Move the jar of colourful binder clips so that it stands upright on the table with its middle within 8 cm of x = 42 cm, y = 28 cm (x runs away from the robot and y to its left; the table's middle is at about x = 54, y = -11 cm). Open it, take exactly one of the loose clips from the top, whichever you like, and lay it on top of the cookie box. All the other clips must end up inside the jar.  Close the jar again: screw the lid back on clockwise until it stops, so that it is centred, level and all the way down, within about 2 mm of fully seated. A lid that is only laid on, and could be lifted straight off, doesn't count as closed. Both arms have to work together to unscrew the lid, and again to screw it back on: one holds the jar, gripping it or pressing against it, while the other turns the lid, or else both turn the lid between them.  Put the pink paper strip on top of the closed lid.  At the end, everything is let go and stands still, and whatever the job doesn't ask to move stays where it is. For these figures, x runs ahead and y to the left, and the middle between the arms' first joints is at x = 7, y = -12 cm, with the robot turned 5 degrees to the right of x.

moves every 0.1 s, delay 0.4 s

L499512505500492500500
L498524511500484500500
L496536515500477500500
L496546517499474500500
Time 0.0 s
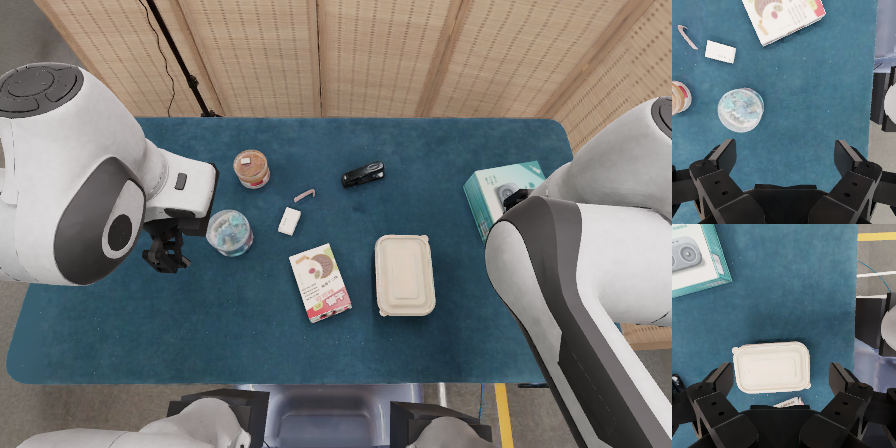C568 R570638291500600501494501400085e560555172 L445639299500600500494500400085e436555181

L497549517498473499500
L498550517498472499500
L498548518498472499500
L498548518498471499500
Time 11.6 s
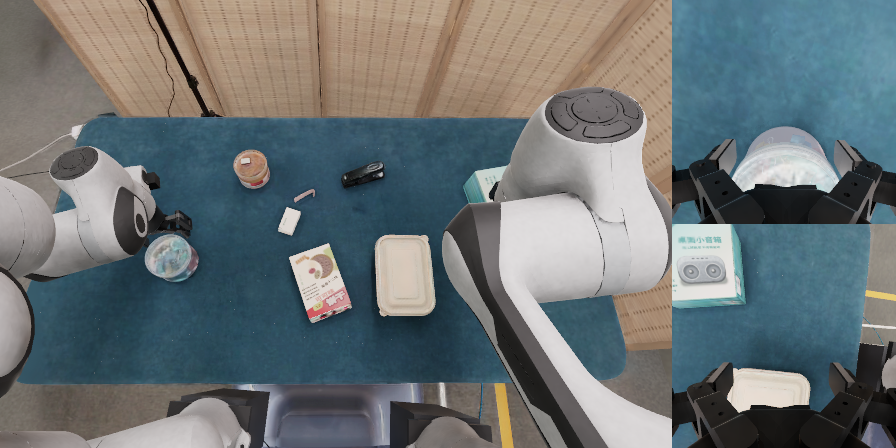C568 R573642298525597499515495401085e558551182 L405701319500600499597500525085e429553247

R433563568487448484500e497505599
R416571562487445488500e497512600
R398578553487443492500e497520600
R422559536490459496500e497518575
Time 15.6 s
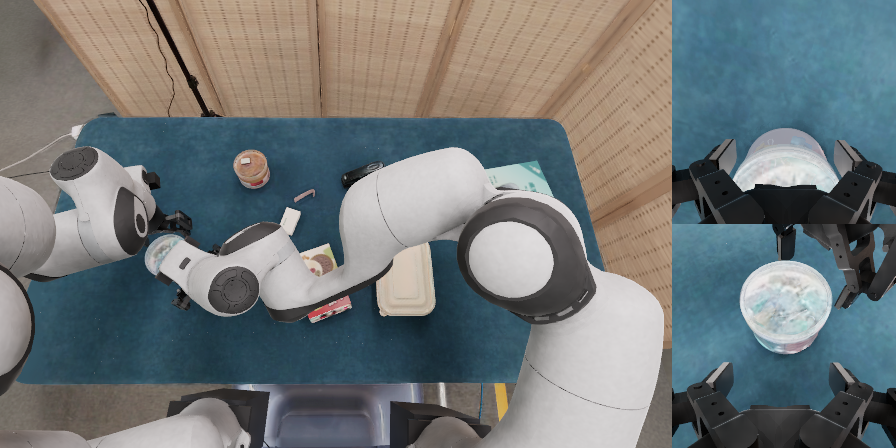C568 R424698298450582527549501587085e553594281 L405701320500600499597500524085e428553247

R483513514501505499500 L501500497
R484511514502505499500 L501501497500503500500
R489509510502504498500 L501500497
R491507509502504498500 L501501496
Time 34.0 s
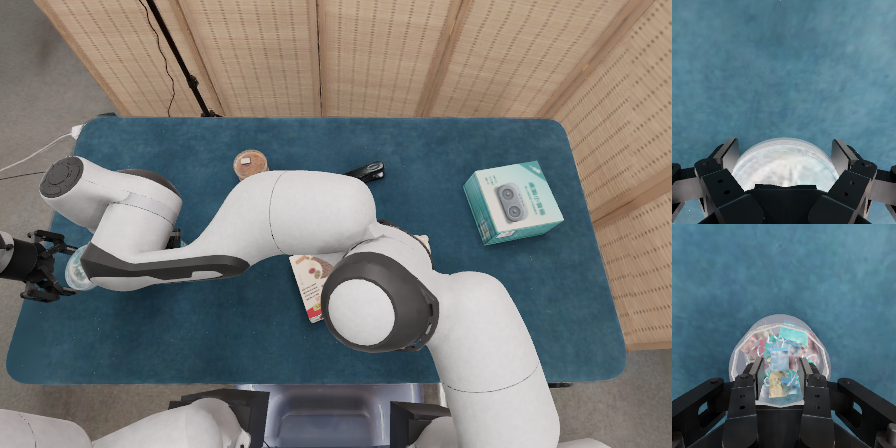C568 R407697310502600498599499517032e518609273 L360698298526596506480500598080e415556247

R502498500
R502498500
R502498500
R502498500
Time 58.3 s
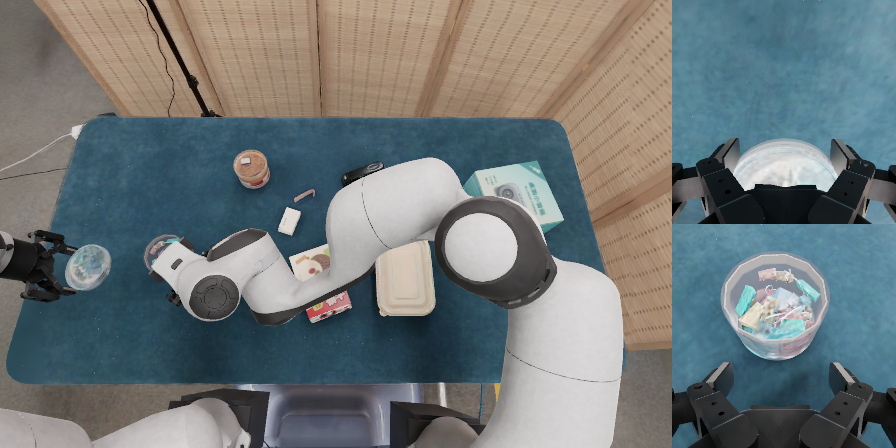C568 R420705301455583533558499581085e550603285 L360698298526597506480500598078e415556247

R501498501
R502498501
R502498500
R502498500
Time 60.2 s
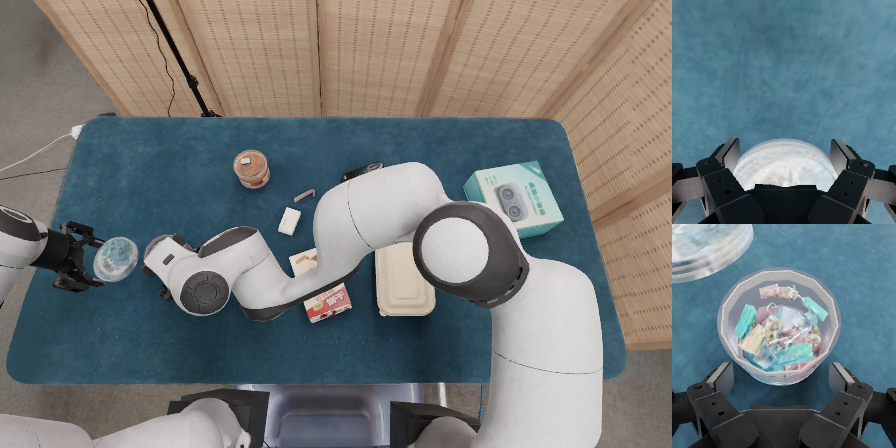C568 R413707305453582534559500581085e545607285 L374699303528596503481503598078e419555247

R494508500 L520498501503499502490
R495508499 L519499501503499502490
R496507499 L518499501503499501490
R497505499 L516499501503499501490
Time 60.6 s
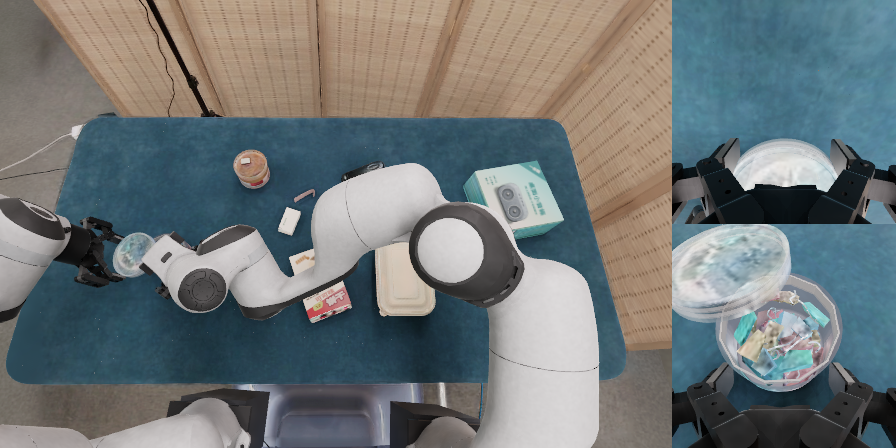C568 R412707306453582534559500581085e544609285 L384699306528596503481502598078e422554246

R498503499 L514498500502498501490
L513498500502499502490
L513498500502499502490
L513498501503499502490
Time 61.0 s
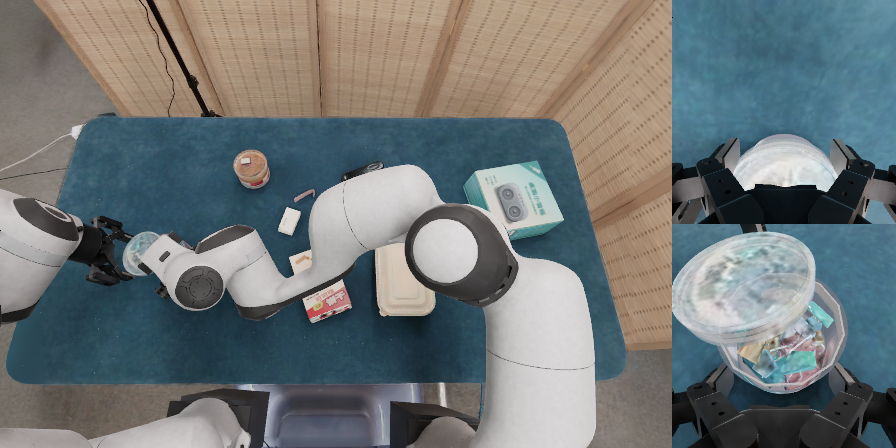C568 R411709306454582533558500581085e544610285 L388700307528596503481502598078e423553246

L510497500503499502490
L507496499503499501490
L504495498503499501490
L503495498503499501490
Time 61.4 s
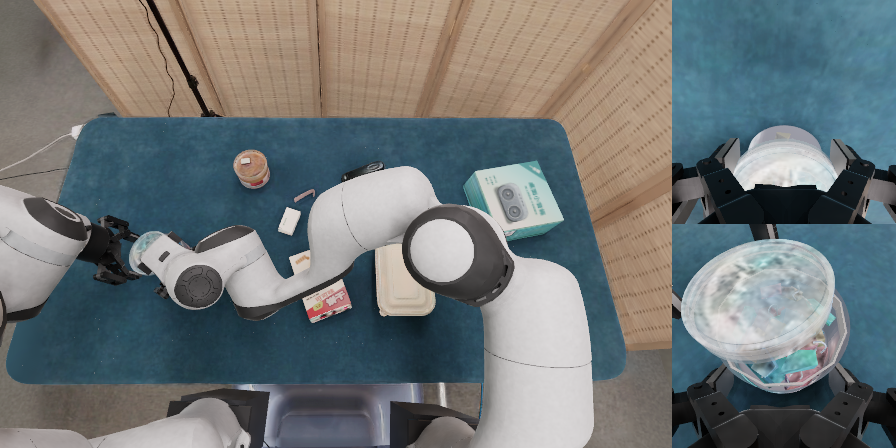C568 R411710306454583532558501581085e543611285 L391701307528596503481502598078e424553246

L503495498503499501490
L503496498502499501490
L503496498
L502497498
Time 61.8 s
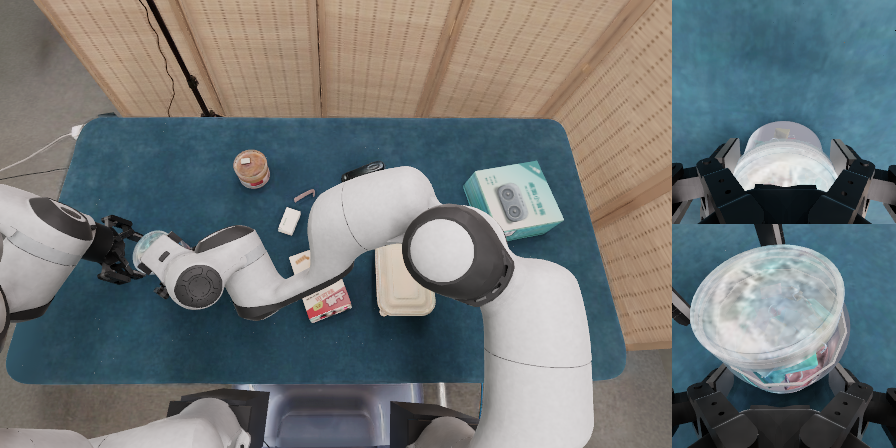C568 R411710306454583532558501581085e543611285 L393701308528596503481502598078e425553246

L501498499
hold
hold
hold
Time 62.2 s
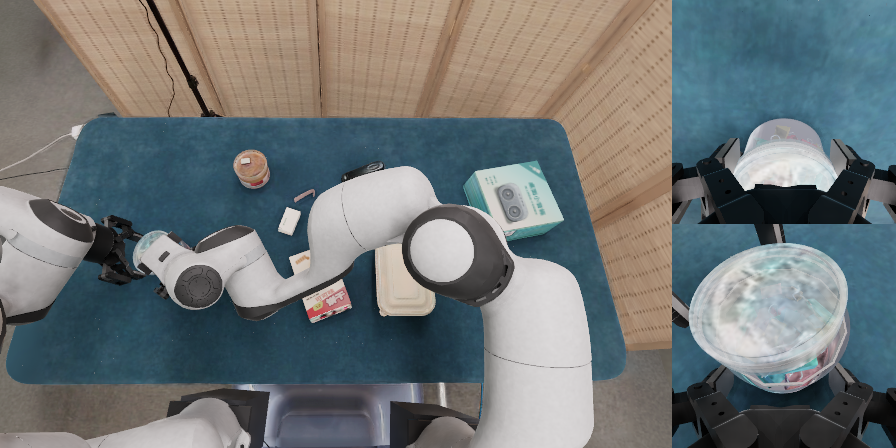C568 R411710305454583532558501581085e543611285 L393700307527596505480501598078e425553245

hold
hold
hold
hold
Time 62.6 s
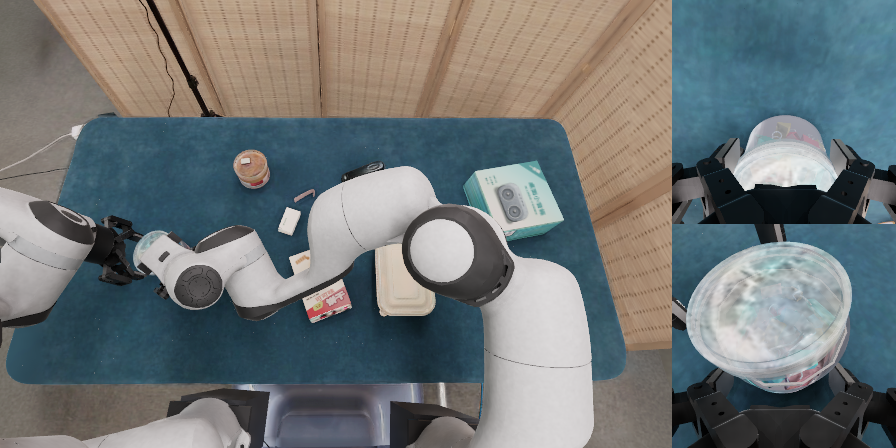C568 R411710305454583532558501581085e543611285 L394700307527596506480500598078e425552243

hold
hold
hold
R501499500500500499491 L504503502500500498490
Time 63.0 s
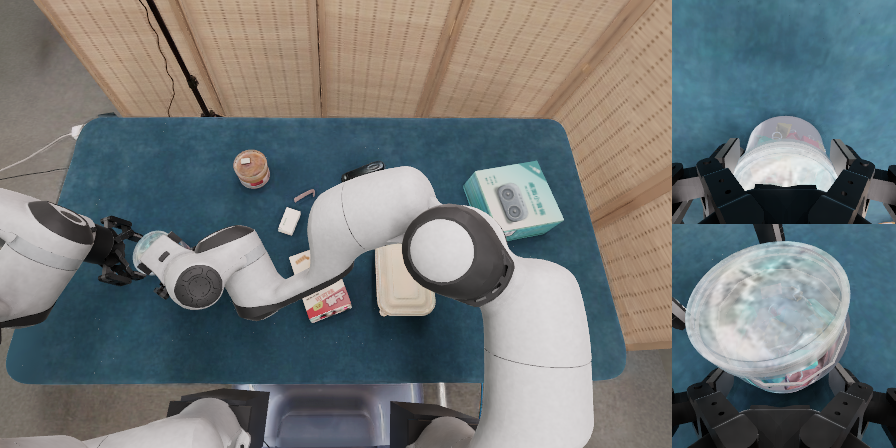C568 R411710305454583532558501581085e543611285 L394700307527596506480500598078e425552243

R501499500500500499491 L509504503500501495490
R501500500500500499493 L513504504500501496490
R501500501501500499494 L515504504499502498490
R501500501501500500494 L513503503499502500490
R500500500501500500494 L511502503499501502490
L511502502498501504490
L510502501497501508490
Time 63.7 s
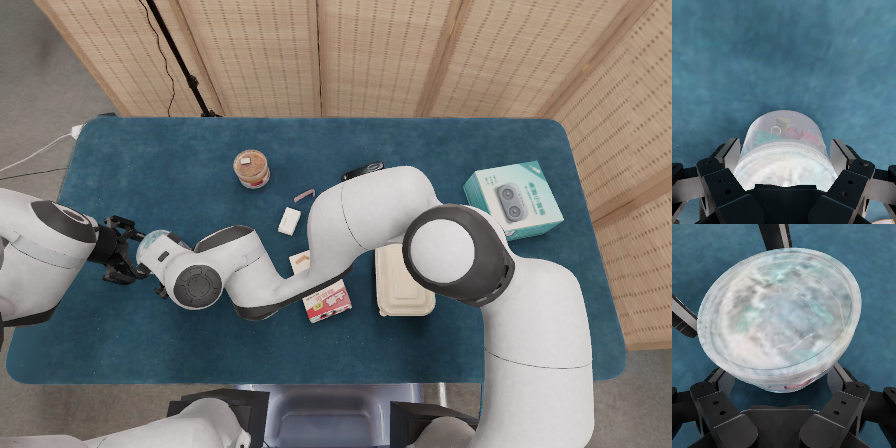C568 R411709305454583532558501581082e543611285 L396700308529596506479500598078e425552244

L509501501496501512490
L508500501496501514490
L507499500497501516490
L506499500498501515490
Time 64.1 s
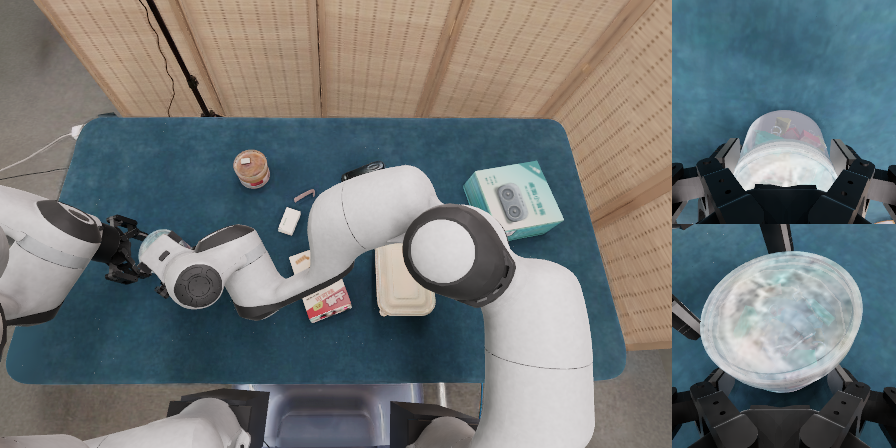C568 R411709306454583532558500581082e543610285 L396701308527596506479500598078e426552244

L504500500498500515490
L504503500499500509490
L504504500500500503490
L504505500
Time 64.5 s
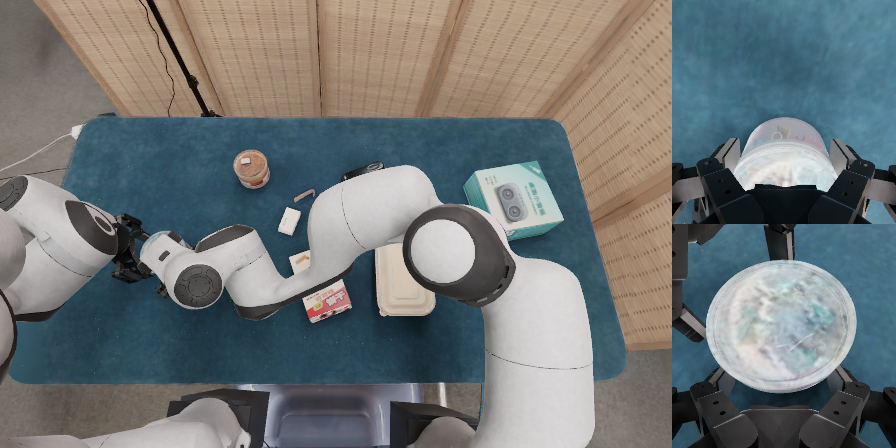C568 R411709306454583533558500581082e543610285 L396702308513599501480502598078e427552244

L504505500
L504505500
L504505500
L504505500
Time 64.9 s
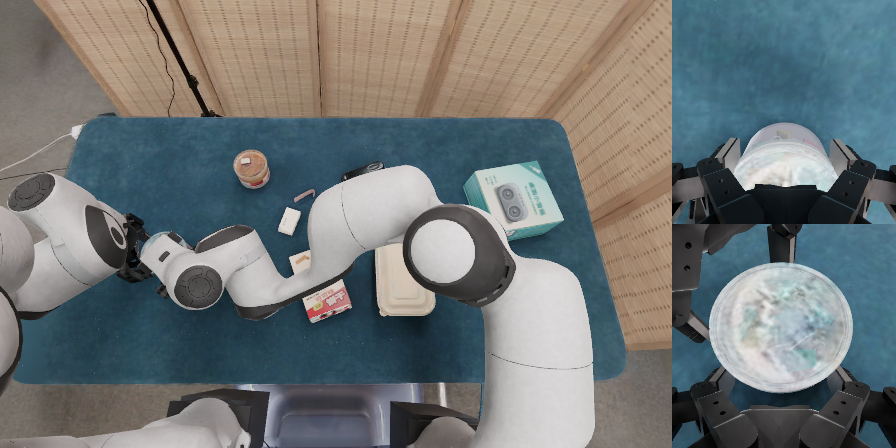C568 R411709306454583533558500581082e543610285 L396702308504600500479501598078e428552244

L504505500
L504505500
L504505500
L504505500
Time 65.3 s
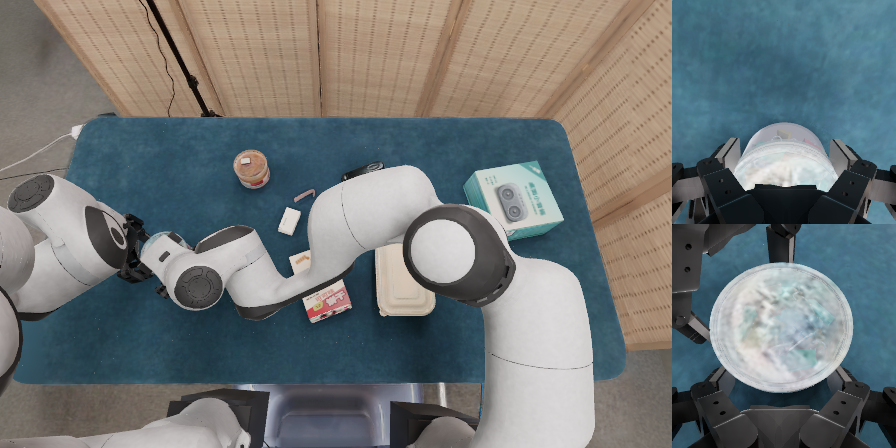C568 R411709306454583533558500581082e543610285 L396702308504600500478501598078e428552244

L504505500
L504505500
L504505500
L504505500
L504505500
R497500500 L504506503499509501490
R496500501 L503507507499517502490
R496500501 L503507509498524502490
R496500502 L504507511498527501490
R496500503 L506507512498529501490
R496500503 L507507512498530501490
R496500503 L508507511497530501490
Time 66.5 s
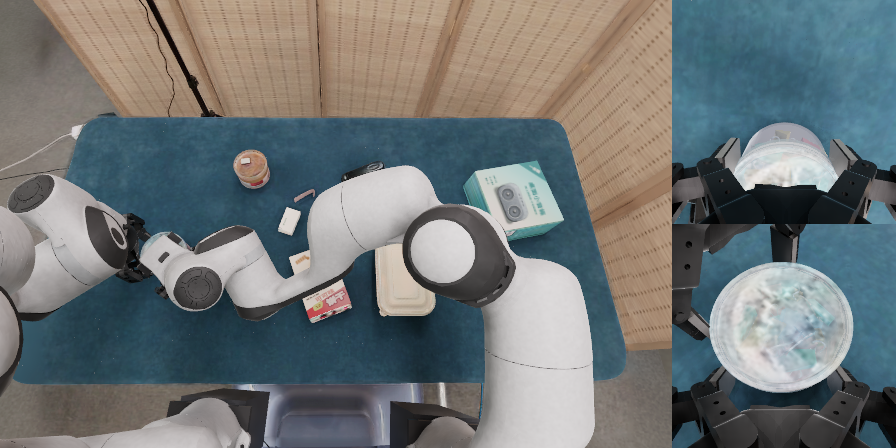C568 R411709306454583533558500581081e543610285 L395702308504600501486500599078e428552244

R496500504 L509507511497530500490
R496500504 L510507510497529500490
R496500504 L511507510497529500490
R496500504 L512506509496529500490
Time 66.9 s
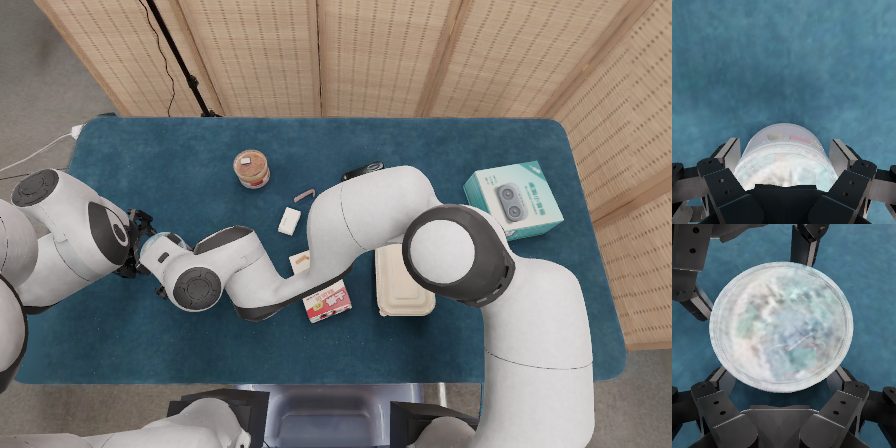C568 R411709305454583533558499581081e543610285 L395702311502600501512499599078e428552245

R496500505 L513506508496530500490
R496500505 L514506508496530500490
R496500505 L514506507496529499490
R496500505 L515506506496529499490
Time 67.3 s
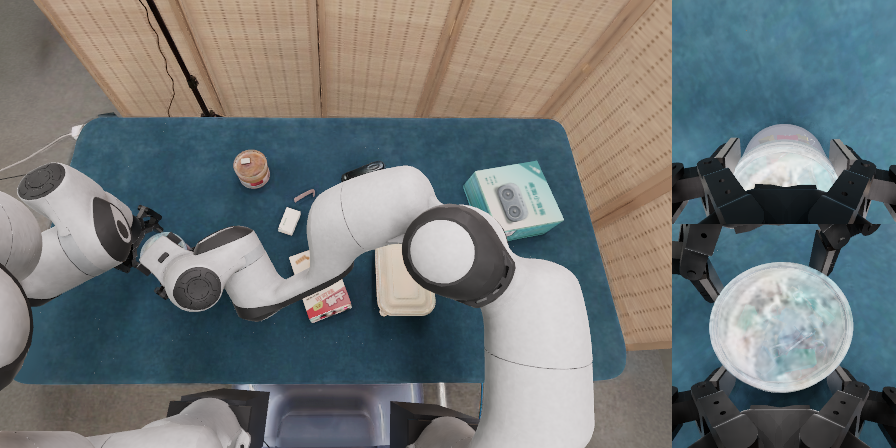C568 R411709305454583533558499581081e543610285 L396702314501600501538499592077e428553247

R496500505 L515506505496529499490
R496500506 L516506505496529499490
R496500506 L516505504496529500490
R496500506 L517505503496529500490
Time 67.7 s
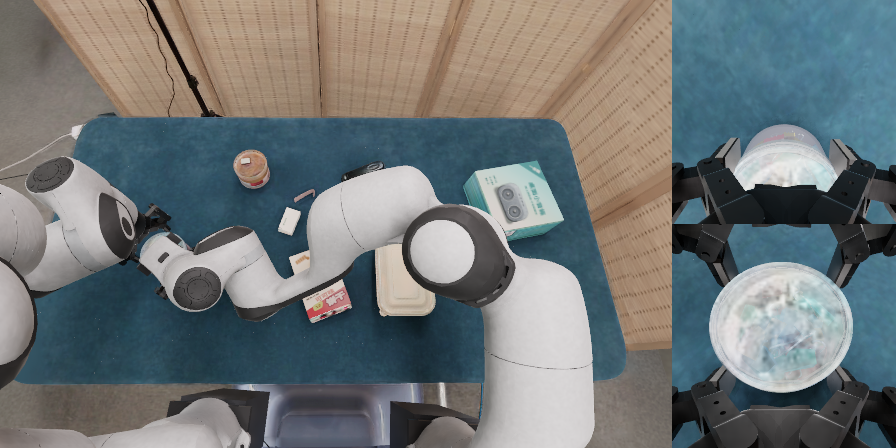C568 R411709305454583533558500581081e543610285 L397702316500600500562500578077e429553248

R497500506 L517505502496529500490
R497500506 L517505501496529499490
R497500506 L517505500496529499490
R497500506 L518505499496529500490
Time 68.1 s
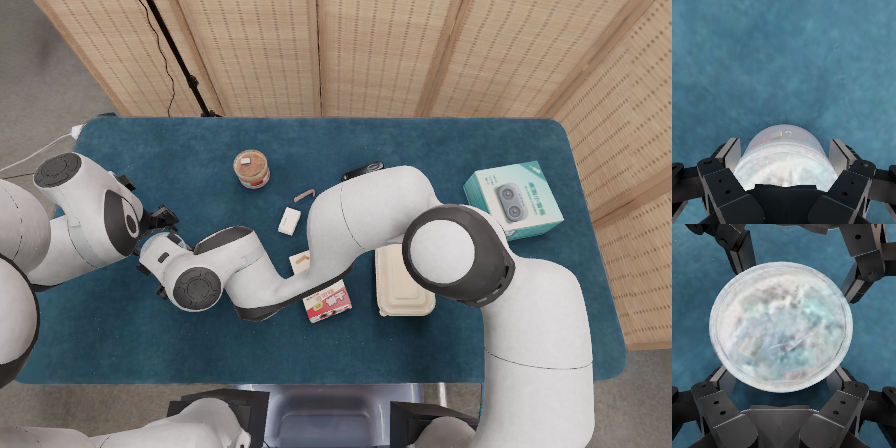C568 R411709305455583533558500581081e543610285 L399702318499600500581500559077e429553248

R497500506 L518504499496529500490
R498500506 L518504498496530500490
R498500506 L518504497496530500490
R498500506 L515504496496522500490
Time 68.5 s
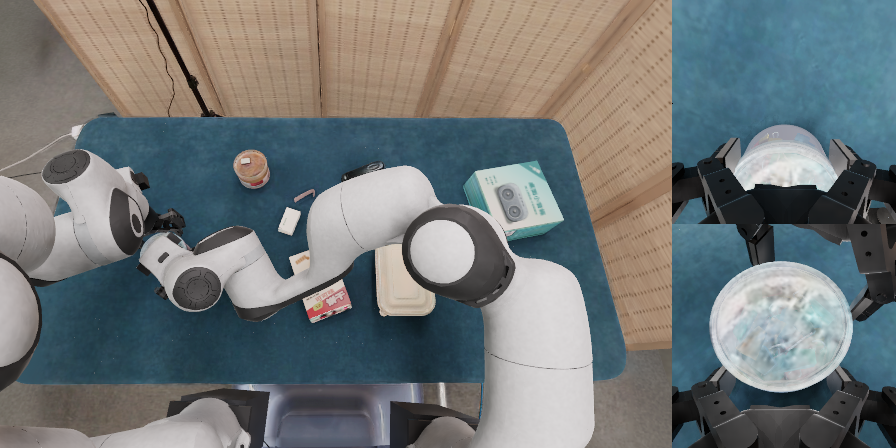C568 R411709305455583533559500581081e543610285 L402702319499600500594501535077e429554248

R498500506 L513504495497514500490
R498501506 L513504494496509499490
R498501506 L513504493496507499490
R498501506 L513504493496506499490
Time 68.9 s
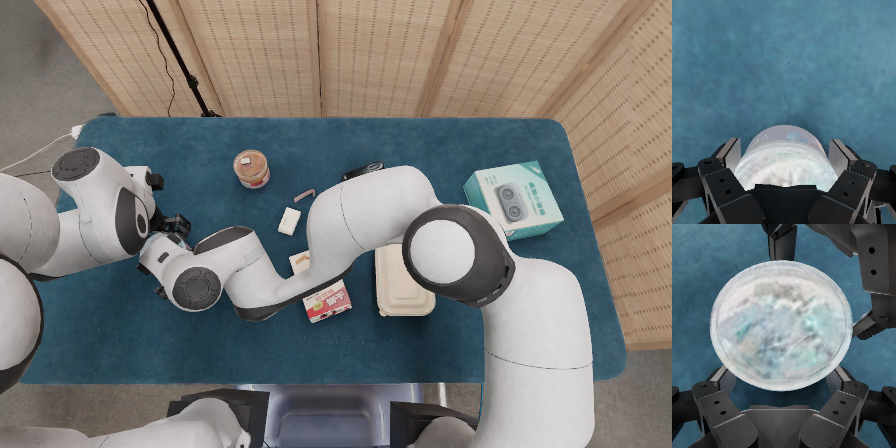C568 R411709305455583533559500581079e543610285 L404702320498600500600502510077e429554249

R498501507 L513505493496505499490
R498501507 L513505493496504499490
R498501507 L513505493496504499490
R498501507 L513505492496504499490
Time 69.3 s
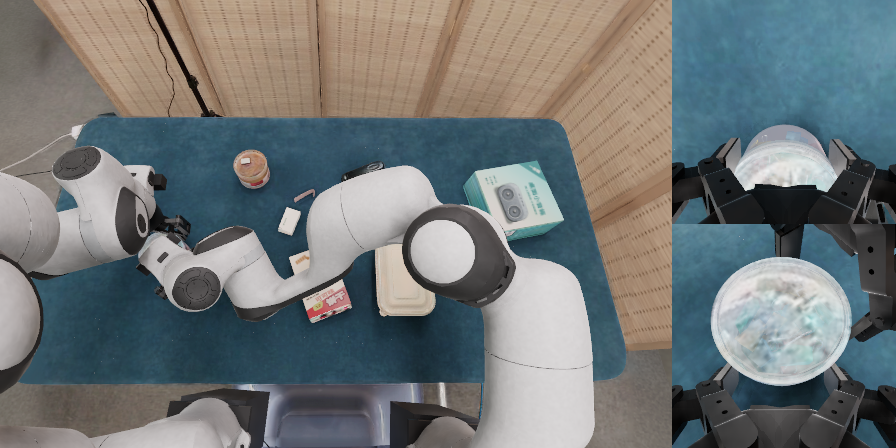C568 R411709305455583533559500581076e543610285 L404702321498600500600502504077e429554249

R498501507 L513505492496504499490
R498501507 L513505492496504499490
R498501507 L513505492496504499490
R498501507 L513505492496503499490
R500500502500499500509 L507502498496503499514
R503500498500499500509 L501500503496503499509
R508499494500499500507 L500499509496503499509
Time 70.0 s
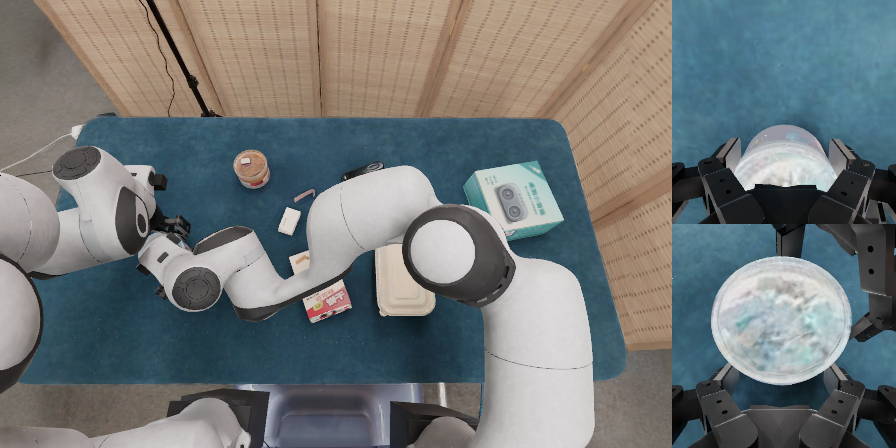C568 R411709305455583533559500581076e543610285 L404702321498600500600502502077e429554249

R515498495 L497498516497502499500
R523497496 L497498521497502500500
R530496497 L497498525
R539478495500495496500 L496477518498497500500
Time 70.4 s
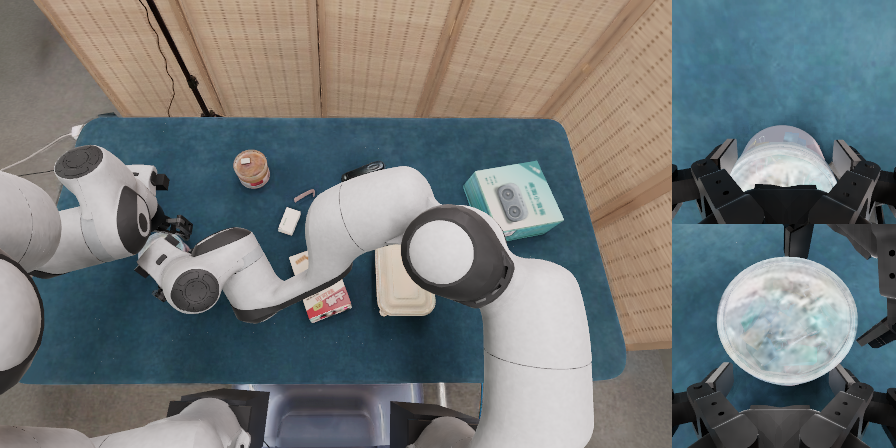C568 R410709303454583532558500582085e543610285 L405702321498600500600502501084e429554249

R546460493501488492500 L496456511498493499500
R557452504501482488500 L484442499498489499500
R566451517502479486500 L474433488499487500500
R569468530502481486500 L463442479500487500500
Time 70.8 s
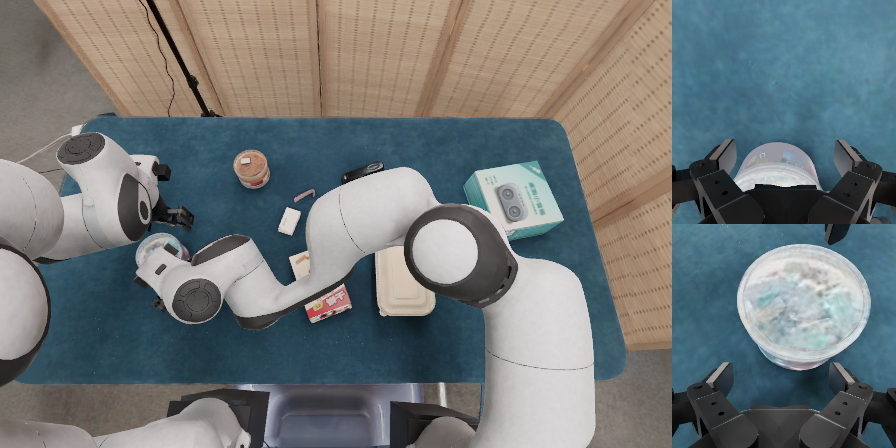C568 R411709298453583530555501583085e544608285 L405700327498600499600502500085e429554250

R566485538502483487500 L457455473500487500500
R560498539501484488500 L455469470499489500500
R554504537499484489500 L457479468498490500500
R550505537499484490500 L458483467498491500500
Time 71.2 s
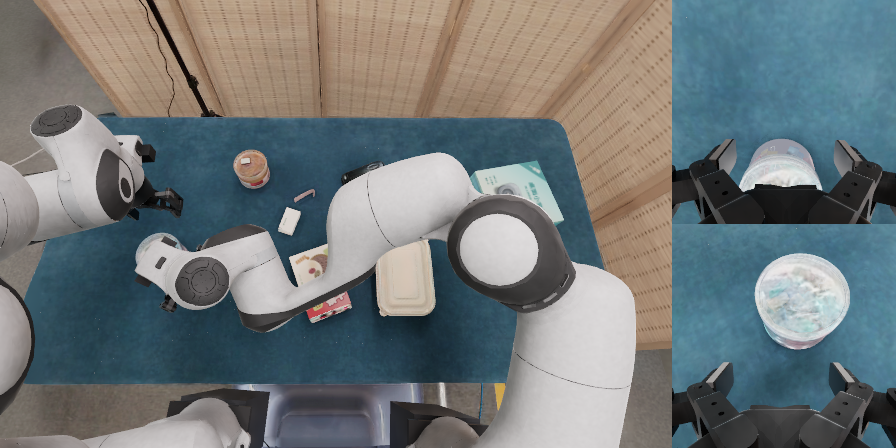C568 R421696297456587522539497592085e553599283 L401688329499600499600501509085e430552244

R549505537499485490500 L458484468498492500500
R547504538499485490460 L457483468499492500500
R546505539498485490460 L456482468499493500500
R544505540497485490460 L456481469499493500500
